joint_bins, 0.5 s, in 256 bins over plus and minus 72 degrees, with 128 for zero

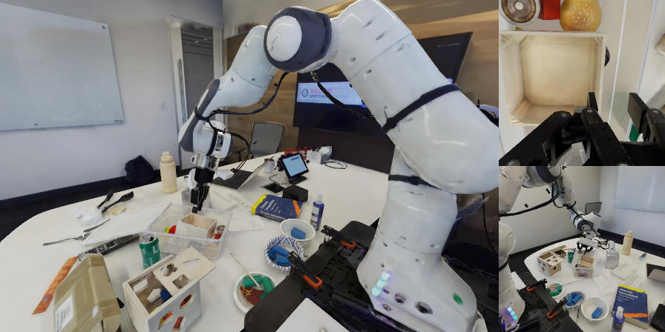R joints 21 41 -11 -104 41 137 -59, 607 170 182, -8 32 -94, -60 74 30, 36. Camera -20 493 610, 68 -65 -34, -68 -73 3

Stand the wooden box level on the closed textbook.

127 139 134 131 133 139 125 104
